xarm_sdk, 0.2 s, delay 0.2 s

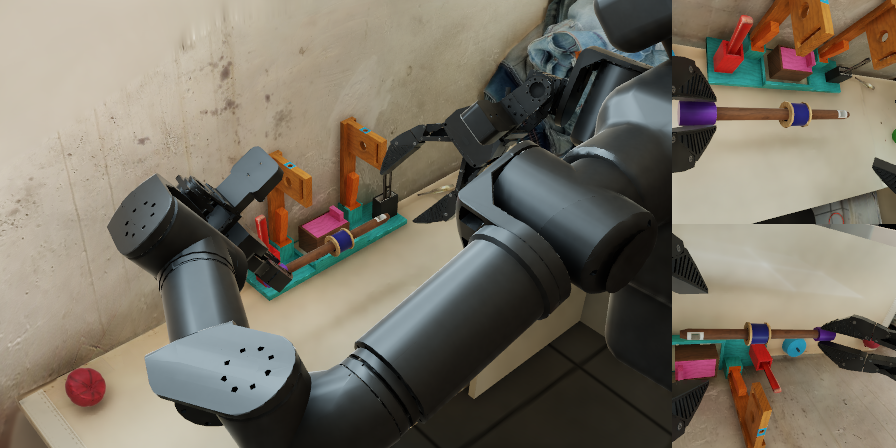R 377 58 185, 47 50 -73, 84 0 54, 79. L 410 262 137, 18 -59 -79, -98 0 -22, 23. Camera -318 775 904, 60 -51 -61, -65 -76 0
right.set_servo_cartesian([376.8, 57.8, 185.3, 143.4, -25.1, 107.2])
right.set_gripper_position(624)
left.set_servo_cartesian([409.6, 262.1, 137.0, -164.3, -35.0, -98.8])
left.set_gripper_position(180)

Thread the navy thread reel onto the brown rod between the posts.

right.set_servo_cartesian([376.3, 85.7, 183.5, 143.6, -25.0, 107.3])
right.set_gripper_position(628)
left.set_servo_cartesian([407.7, 249.3, 144.2, -164.1, -35.1, -98.9])
left.set_gripper_position(17)
